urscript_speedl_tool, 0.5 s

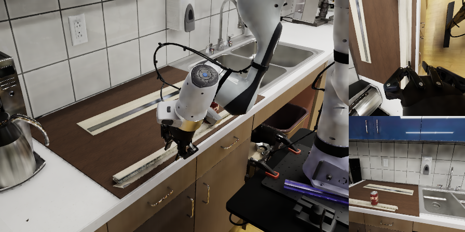R -6 628 867, -23 91 34, 69 40 -60, 44. Camera 881, 0 50 87, 100 0 0

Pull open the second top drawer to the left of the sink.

speedl(in_tool([-0.084, 0.078, 0.013, 0.21, 0.09, 0.03]), a=5)
rq_move(126)
